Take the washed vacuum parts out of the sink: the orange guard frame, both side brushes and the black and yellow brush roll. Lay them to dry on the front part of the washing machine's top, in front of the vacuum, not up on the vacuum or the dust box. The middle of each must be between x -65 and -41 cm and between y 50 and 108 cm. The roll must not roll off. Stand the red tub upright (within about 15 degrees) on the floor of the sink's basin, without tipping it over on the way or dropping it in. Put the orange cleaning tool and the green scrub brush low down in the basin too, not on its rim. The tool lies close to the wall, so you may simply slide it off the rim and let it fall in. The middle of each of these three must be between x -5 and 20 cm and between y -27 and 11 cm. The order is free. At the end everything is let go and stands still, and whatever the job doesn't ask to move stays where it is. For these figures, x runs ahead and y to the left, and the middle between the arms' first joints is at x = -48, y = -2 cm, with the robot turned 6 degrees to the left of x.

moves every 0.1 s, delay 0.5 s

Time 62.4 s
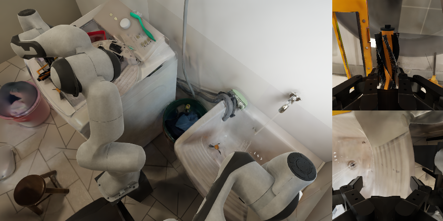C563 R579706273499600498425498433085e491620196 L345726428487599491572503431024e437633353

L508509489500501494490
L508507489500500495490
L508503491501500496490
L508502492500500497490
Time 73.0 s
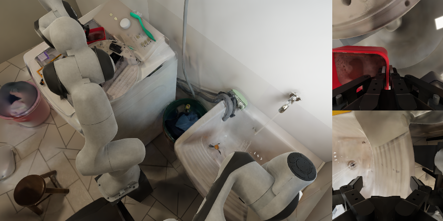C563 R579706273499600498425498433085e491620196 L385711473514596523404519478004e431634352

L586473456497496499496
L591488451497495499496
L591495449498495499496
L589497448499495499496
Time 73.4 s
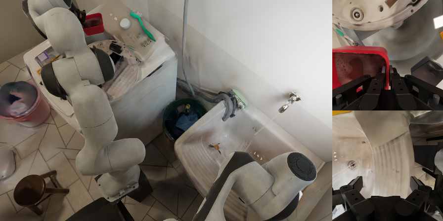C563 R579706273499600498425498433085e491620196 L390688473513596524404519477004e433630348

L587497448500495499496
L585496448501495499496
L583496449501494500496
L581497448501494500496
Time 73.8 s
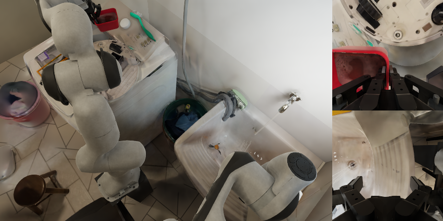C563 R579706273499600498425498433085e491620196 L414679466512597521405517473004e441622338

L580498448501494500496
L578499447501495500496
L576501447501495500496
L573503445501494500496
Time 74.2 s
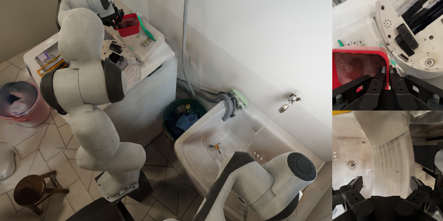C563 R579706273499600498425498433085e491620196 L442680456511598519407517468004e447616325

L571505444501494500496
L568507441502494501496
L566509440502494501496
L563511437502494501496
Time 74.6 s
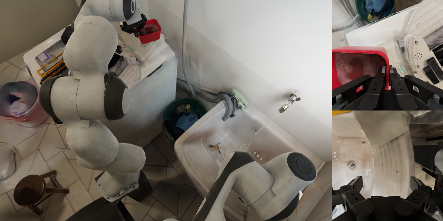C563 R579706273499600498425498433085e491620196 L468680445510598518408516463004e450613314

L560512436502494500496
L557515435502494500496
L554516434502494500496
L551518433502494500496
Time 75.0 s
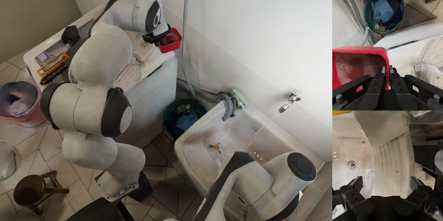C563 R579706273499600498425498433085e491620196 L493683431508598517410514459004e452612306

L549520432502494500496
L547521431501493500496
L546522430501493500496
L546522431501494499496
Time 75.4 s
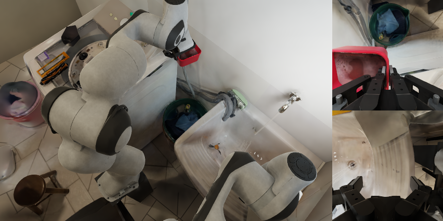C563 R579706273499600498425498433085e491620196 L515688413506599516412513454004e454612298

L547523432501494499496
L547524433501494499496
L548526434501493499496
L549530437500493499496e508500509
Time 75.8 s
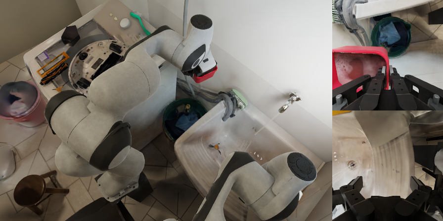C563 R579706273499600498425498433085e491620196 L533695394504599515414511450004e456612293

L550535440500494499496e513500521
L550542445500494499496
L551547448499494500496
L552552452498494500496
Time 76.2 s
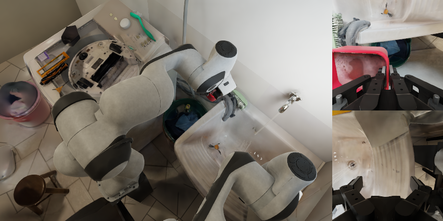C563 R579706273499600498425498433085e491620196 L549703373502599516417510446004e458613291

L554555455497494500496
L555560459497494499496
L555565462496494499496
L552572465496494500496
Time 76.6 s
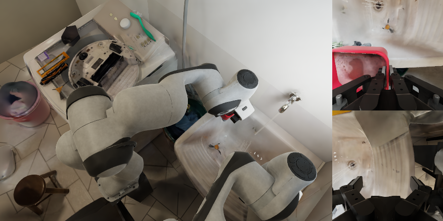C563 R579706273499600498425498433085e491620196 L564714353501599517420511441004e462613295

L550576468496494501496
L547581472497494501496
L546583474498494501496
L543584475499495501496
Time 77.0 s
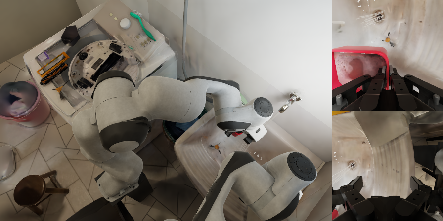C563 R579706273499600498425498433085e491620196 L578729339500599517423511437004e473617310

L541583476499496501496
L538584478
L536584480e555565491
L529585489e548564488
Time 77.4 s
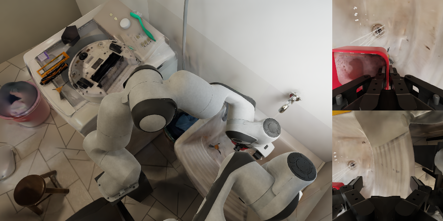C563 R579706273499600498425498433085e491620196 L591751328499599514426508433004e490628325

L523584497
L516573505
L512561510
L511544511503500498496
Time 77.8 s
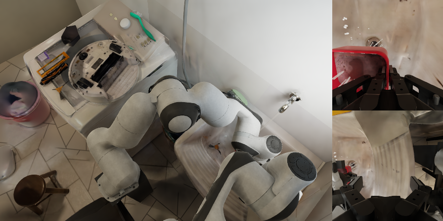C563 R579706273499600498425498433085e491620196 L601776319497599511429506430004e507646329

L510530510503500498496
L510521507503501498496
L509517505503501499496
L508510504503501499496
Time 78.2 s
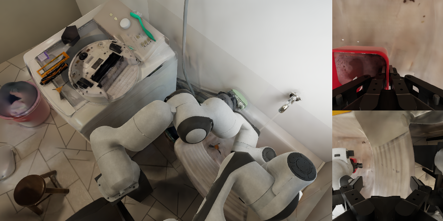C563 R579706273499600498425498433085e491620196 L605801315496599511429504430004e519663327

L507505504503501499496
L506501505503501499496
L505499505503501499496
L503499505503501499496
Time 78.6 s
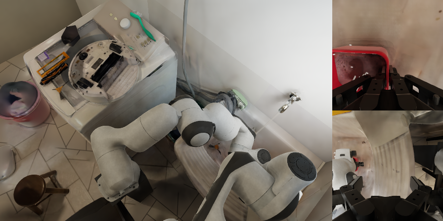C563 R579706273499600498425498433085e491620196 L605812317496599510430504429004e522672328

L502499504
L502499504
L502498504
L502498504
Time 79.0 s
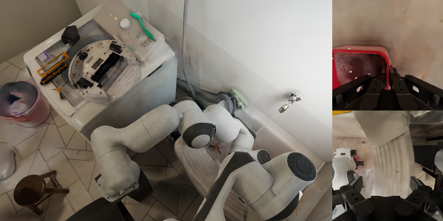C563 R579706273499600498425498433085e491620196 L606814317496599511430505429004e523674327

L502498504
L502498504501501499532
L502498504501501499532
L501497504501501499529
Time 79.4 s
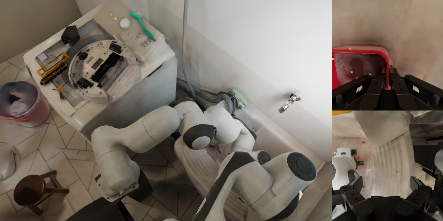C563 R579706273499600498425498433085e491620196 L607814317496599512429506429004e523674326

L498497500500500500520
L496487496500500501510
L496475494
L486460503501504505500
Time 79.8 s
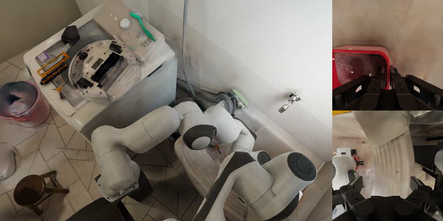C563 R579706273499600498425498433085e491620196 L607814318497599513429507430012e523674326

L475449513503508510500
L454459533506515518500
L440472551507520524500
L435487556506521525500
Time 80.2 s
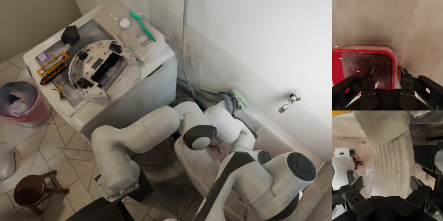C563 R579706273499600498425498433085e491620196 L609813319499599514429509430036e523674326

L437498553504520525500
L447502539502516520500
L458501526501513517500e495493503
L471498511500509512500e497493499
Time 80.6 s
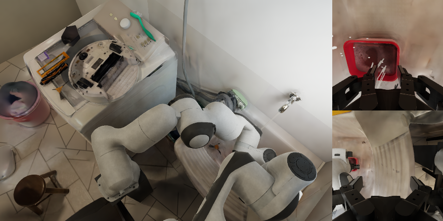C563 R579706273499600498425498433085e491620196 L606803325493598521423508437036e521667326

L479496502500505508500
L484494496500503506500
L485494495499502505500
L485494495499502505500
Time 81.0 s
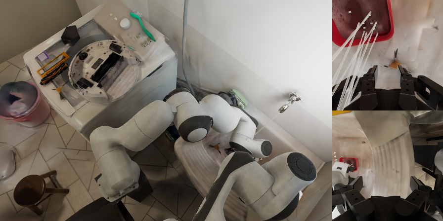C563 R579706273499600498425498433085e491620196 L593802342478593529413495452036e518664330

L485494496499502505500
L487495496499501504500
L491496496499500503500
L495498497
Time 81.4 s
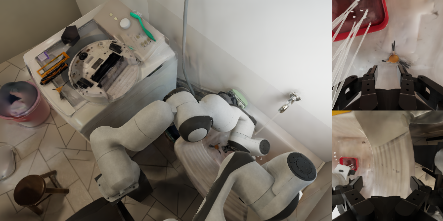C563 R579706273499600498425498433085e491620196 L590802345476592531411492455036e518664330

L498499497
L500501498
L501501499
L501501499
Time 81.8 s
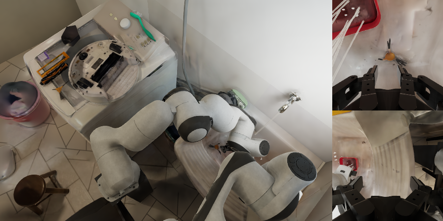C563 R579706273499600498425498433085e491620196 L587801344473591532410489457036e518662329

L502501499
L502501499
L502501499
L502501500
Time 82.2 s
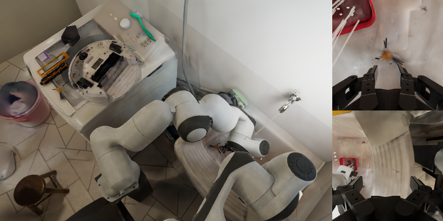C563 R579706273499600498425498433085e491620196 L586800344472591531411487457036e517662329

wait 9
L500502500
L500502500
L497512504501500501509
L494521509502500501509
L490532514503499501506
L488540520505499501500
L491539520505500500500
L496536516505500499500
L502530510504501497500
L505526507504501496500
L507521505504501496500
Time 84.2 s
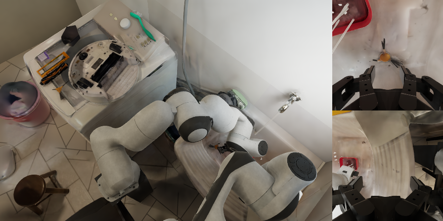C563 R579706273499600498425498433085e491620196 L584805345470590531411485456045e518664330

L507518505503501496500
L507513505503501496500
L507509506503501496500
L507505506503501496500
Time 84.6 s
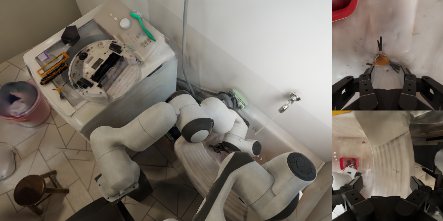C563 R579706273499600498425498433085e491620196 L579815349466589532412483455045e520671331

L507504505503501496500
L507503505503502496500
L506503504503502496500
L504503503503501497500
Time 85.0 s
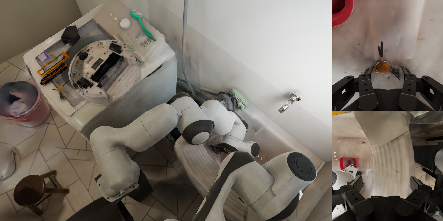C563 R579706273499600498425498433085e491620196 L579819348466589532413483455045e521675331

L502502501
hold
hold
L500501501500500499460
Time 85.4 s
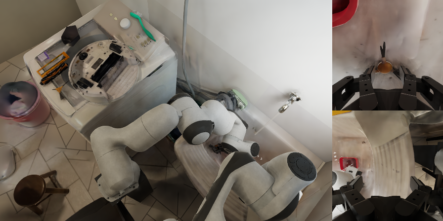C563 R579706273499600498425498433085e491620196 L580820349467589533412484455045e521675331

L500501501500500499460
L500501501500500499460
L500500500500500500500
L500500500500500500507
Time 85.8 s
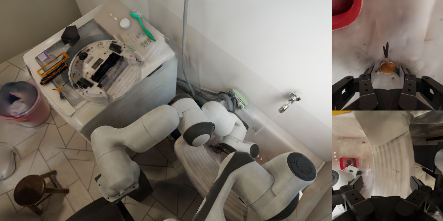C563 R579706273499600498425498433085e491620196 L581820350469588535411486455045e522675330

L500500500500500500507
L500500500500500500507
hold
hold
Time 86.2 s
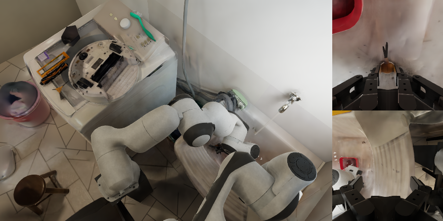C563 R579706273499600498425498433085e491620196 L581819349469588535411487456024e522675330

hold
L499500501500500500469
L499500500500500500469
L500500500500500500474
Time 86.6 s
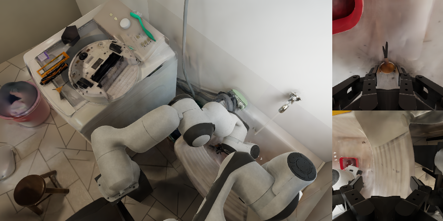C563 R579706273499600498425498433085e491620196 L581820349469588535411487456031e522675330

L499500500500500500476
L499500500500500500476
L499500500500500500476
hold
hold
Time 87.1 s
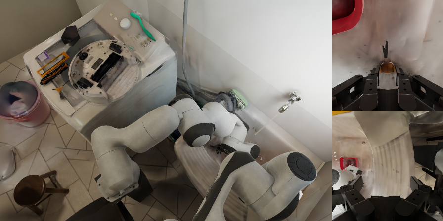C563 R579706273499600498425498433085e491620196 L581819349469588535411487456024e522675329

L503489495
L507478491
L514457482
L519437475
L520417468
L517405465500499503490
L511400464499499504490
L505400466499500504490
L496400472498500504490
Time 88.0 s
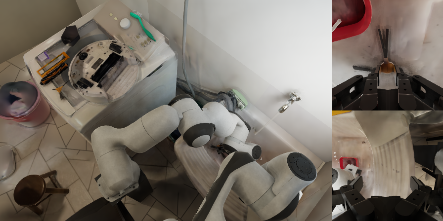C563 R579706273499600498425498433085e491620196 L585816347471589536411488456024e522673328

L488400478498499504490
L477400489498498504490e461437483
L468400497498497503490e454436484
L456404508498495502490
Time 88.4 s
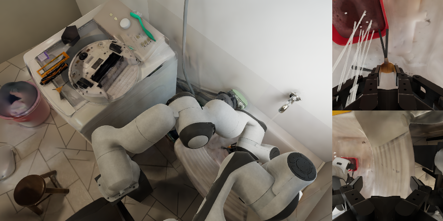C563 R579706273499600498425498433085e491620196 L595792338472589536411491454024e519661324

L447407517499494502490
L438414525498493502490
L432419530498493502490
L427426534498493501490
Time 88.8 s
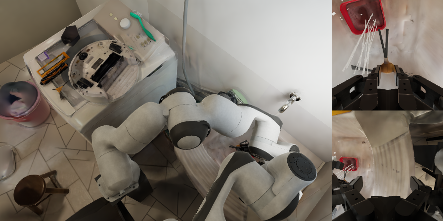C563 R579706273499600498425498433085e491620196 L597765332472589536413492452024e512647319

L424431535498493501490
L421439538498493501490
L420444540498493500490
L419452543498493500490
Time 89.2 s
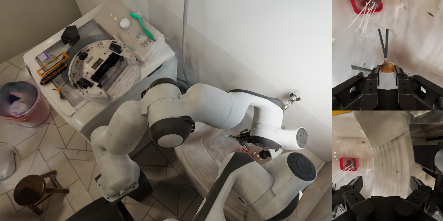C563 R579706273499600498425498433085e491620196 L589739339471590534417494445024e498631316

L418457544497493500490
L419464546497494500490
L421470546497494499490
L423474546497494498490
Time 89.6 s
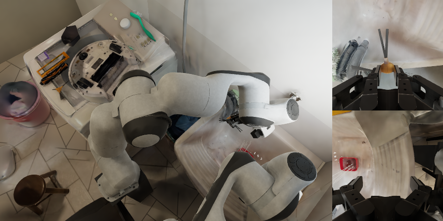C563 R579706273499600498425498433085e491620196 L573719353471590532422497438024e481620312

L426477546497494498490
L428478546497494497490
L430478546497495497490
L431478546497495497490
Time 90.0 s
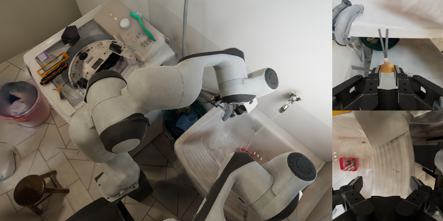C563 R579706273499600498425498433085e491620196 L553706372469590530428498431024e467614307

L432478546497495497490
L431479545498495497490
L431479545498495497490
L429480544499495497490
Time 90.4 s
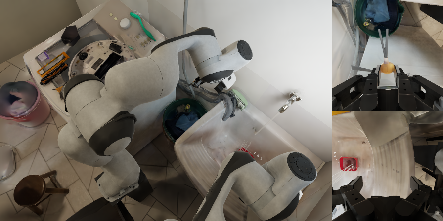C563 R579706273499600498425498433085e491620196 L532697390467590527435499424024e458612304

L428480544499495498490
L425482541499495498490
L424484538499495498490
L422487535499495498490
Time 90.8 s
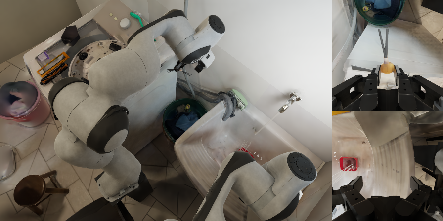C563 R579706273499600498425498433085e491620196 L510691407468592524442501418024e453612303

L421490533499495498490
L420493530499495499490
L419495528498495499490
L418498525498495499490
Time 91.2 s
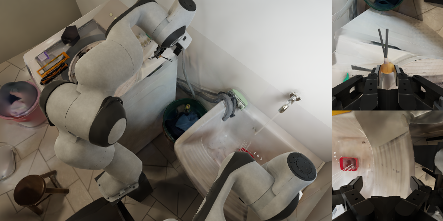C563 R579706273499600498425498433085e491620196 L487686422468593521450503413024e450612304

L418500523498495499490
L417503521498495498490
L417504519498494498490
L418505518498494497490
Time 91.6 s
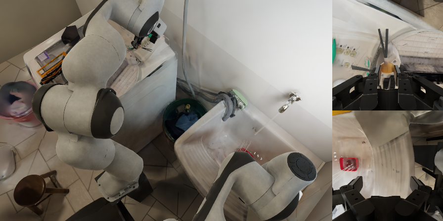C563 R579706273499600498425498433085e491620196 L461683433469593519459505409024e447612306

L419505519498494497490
L419505520499495496490
L418505521499495496490
L417505522499495497490
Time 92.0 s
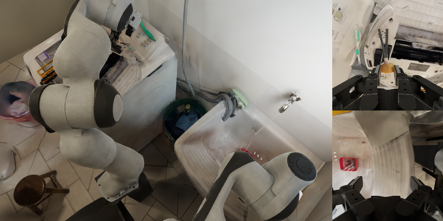C563 R579706273499600498425498433085e491620196 L434682439467593517467506406024e446612310

L417505522498494497490
L417506524498494497490
L416507526499495497490
L416513527499495498490
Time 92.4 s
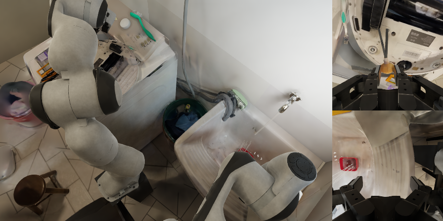C563 R579706273499600498425498433085e491620196 L406683444467593514476506403024e444614316

L415518527499495498490
L417528527499496498490
L419536527499497498490
L424547527499498498490
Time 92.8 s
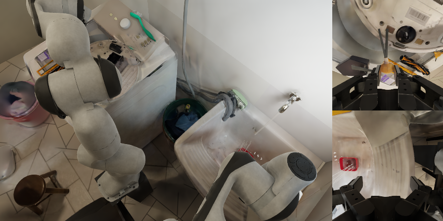C563 R579706273499600498425498433085e491620196 L380684447468594512485507401024e442618328

L429556527499499498490
L438564526
L445568525500501497490
L457563521501502497490
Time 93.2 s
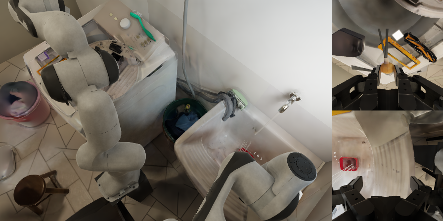C563 R579706273499600498425498433085e491620196 L353689452467594510493508401024e437626343

L466555519501502497490
L479541516501503497490
L489530513502503497490
L496522511502503497490
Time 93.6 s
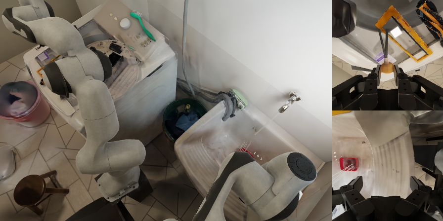C563 R579706273499600498425498433085e491620196 L332705456467594506498506400024e427640357

L500519508502503496490
L501513507502503496490
L501508505503503496490
L501504505503502496490
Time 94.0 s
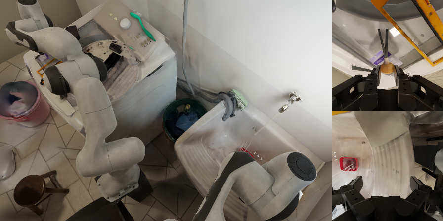C563 R579706273499600498425498433085e491620196 L321722459466594505499505400024e419653363

L501502504503502496490
L502502503502502496490
L502502503502502496490
L502502502502502496490
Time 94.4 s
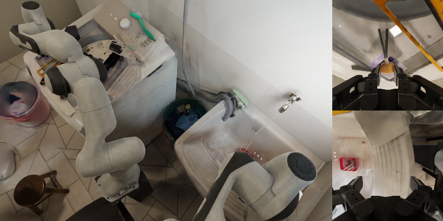C563 R579706273499600498425498433085e491620196 L320727460466594505498504400024e418656365

L501501501501502497490
hold
hold
hold
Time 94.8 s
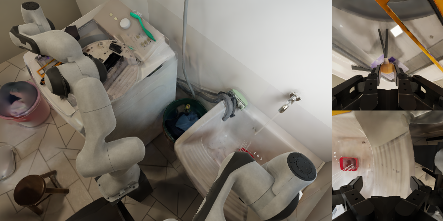C563 R579706273499600498425498433085e491620196 L320728460466594506498505400024e417656365

L502500500
hold
hold
hold
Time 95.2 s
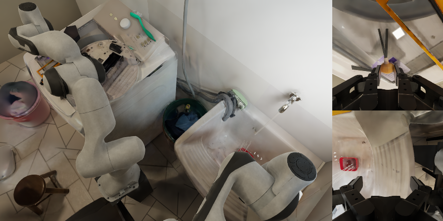C563 R579706273499600498425498433085e491620196 L320728461469595508496507400024e416657364

hold
hold
hold
hold
